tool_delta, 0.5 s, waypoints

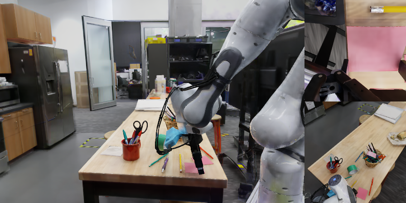R 189 399 720, 26 96 0, 12 -4 99, 76. Camera 421, 0 18 98, 100 1 0

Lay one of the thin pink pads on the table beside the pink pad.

R506498512501498501508
